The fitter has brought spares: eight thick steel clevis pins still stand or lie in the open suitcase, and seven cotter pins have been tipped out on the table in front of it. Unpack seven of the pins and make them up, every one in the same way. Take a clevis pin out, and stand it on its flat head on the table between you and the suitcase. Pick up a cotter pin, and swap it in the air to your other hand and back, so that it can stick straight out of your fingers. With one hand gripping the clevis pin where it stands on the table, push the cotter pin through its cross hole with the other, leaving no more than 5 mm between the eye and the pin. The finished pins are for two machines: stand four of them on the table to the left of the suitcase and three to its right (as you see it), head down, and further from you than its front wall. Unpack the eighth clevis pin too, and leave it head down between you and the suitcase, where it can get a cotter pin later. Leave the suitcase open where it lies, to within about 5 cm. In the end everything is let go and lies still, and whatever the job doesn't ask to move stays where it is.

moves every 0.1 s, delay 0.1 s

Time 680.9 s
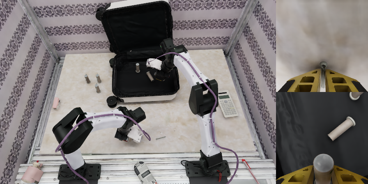C557 R518713414464591519522489597019 L468744339484599505472500404003

R486425503509505526490 L499489500501497500498
R488428503510504522490 L498490500
R487425501510505526490 L499483501503493496498
R487423499509507529490 L499475502506488493498
R484427492510508531490 L499472503509483489498
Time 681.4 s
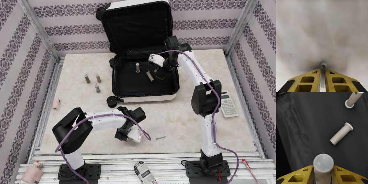C557 R517708413452586518532498595019 L468744340485599506474502404003

R481431488512508530490 L499472504510479486498
R475437480517508529490 L498478504510478486498
R470439477521509528490 L501482507510479485498
R469440479524508525490 L504484508510481486498
R463437481527507525490 L506483510510481486498
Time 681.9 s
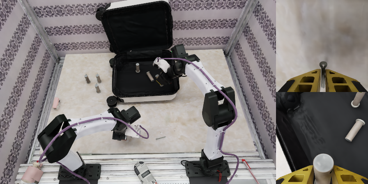C557 R517706400442578524547508588019 L466737339496599513494513401003

R464436484529508525490 L507482511511481485498
R470440487528509523490 L506482510511482485498
R472439486528511523490 L505481511512482485498
R472438487529512524490 L506480512512481485498
R473437487529512524490 L506480512512482486498
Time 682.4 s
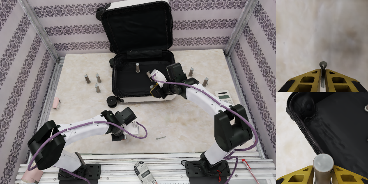C557 R508706384437568537555506583019 L466734339505598521514520403003

R473435486529512525490 L506480513513482486498
R474433487530513526490 L505479514514481485498
R476432488529513526490 L505480513514482486498
R477431488528514527490 L507477514515481484498
R482429502526512526490 L507480514513485487498
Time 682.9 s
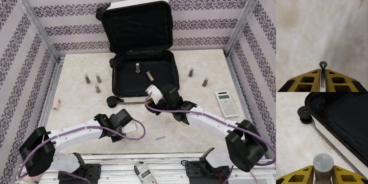C557 R501709369437558551563501578019 L466731340512595530534525409003

R487428511523509524490 L507482513510489489498
R492427519521507523490 L506485512508492492498
R492429518521505522490 L505486511507494494498
R487432503522507523490 L505482512511489490498
R483440493523507524490 L505478513514483486498
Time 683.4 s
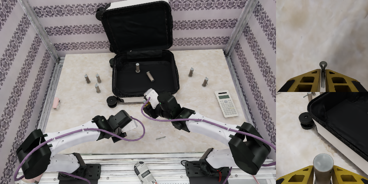C557 R499707367438552559568499573019 L467730342514592536543527414003

R481450485522508524490 L505476513516479483498
R482465490518506523490 L505475513516477481498
R487472499516507522490 L504476514516476481498
R488477506516507522490 L504475515516476481498
R485483506515505520490 L504475515516475481498
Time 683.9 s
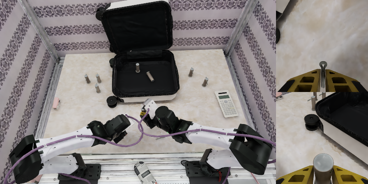C557 R496712359438544565571496570019 L467725343518584551564529429003

R483487504514503520490 L503476515515478482498
R482486504513502521490 L502477513513480483498
R482483504514502522490 L501480512511485487498
R481482504514502522490 L502483510509490490498
R481479504513502522490 L502486509507493493498
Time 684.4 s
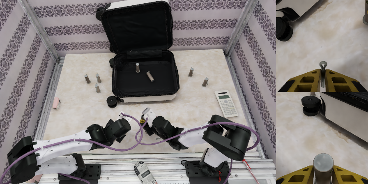C557 R496729356440545566572494569019 L468721345518575563580526447003

R482477505513502521490 L502487507506495494498
R484466507513502522490 L503487507506496494498
R488471505510502518490 L503487506505497495498
R492478503508501515490 L503489505504498496498
R492479503507501514490 L502493504503498497498
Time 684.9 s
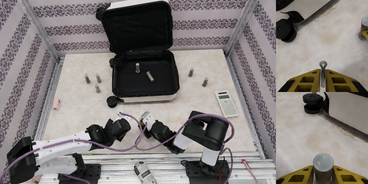C557 R493734356438539569573495568019 L468719346518572567583525451003

R493483502506501512490 L502495502
R495487500505500509490 L502497501
R496488500505500508490 L501498500
R497491499504500507490
R497494499503500506490
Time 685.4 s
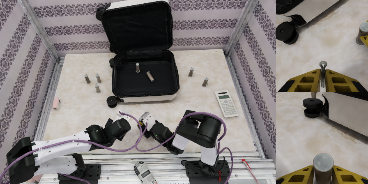C557 R492734357437534570574497567019 L468718347518570569585525453003

R498494498503500505490
R499497498502500504490
R499500497501499503490
R500502497501499503490
R500504497
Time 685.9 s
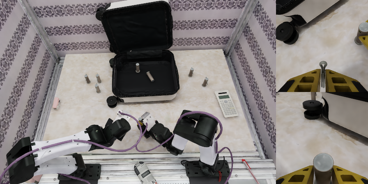C557 R492734357437532571574497567019 L468718347518570569585525453003

R501504496
R501504496
R501504496
R501504496
R501504496
